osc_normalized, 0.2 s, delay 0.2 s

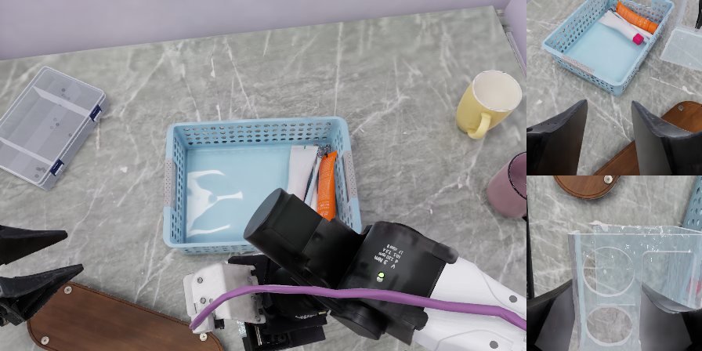R 198 -8 153, -5 53 -85, 100 8 -1, 51. L 285 228 223, 42 -88 -22, -90 -43 0, 44. Camera 134 15 743, 38 -6 -92, -14 -99 0

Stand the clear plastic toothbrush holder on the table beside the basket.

[-0.014, -0.006, -0.064, -0.002, 0.001, 0.014, 0.75, 0.000, 0.000, 0.000, 0.000, 0.000, 0.000, -0.01]
